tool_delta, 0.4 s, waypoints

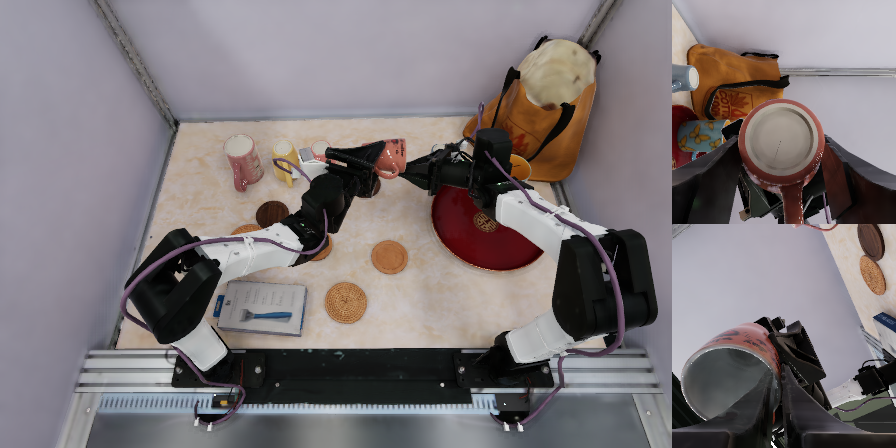R 110 621 478, -86 25 45, -1 87 -50, 7. L 61 591 490, 38 0 93, 0 -100 0, 62. Camera 855, -3 87 49, 100 4 0

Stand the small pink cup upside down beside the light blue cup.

R501500500500501500493 L501498498500500501460
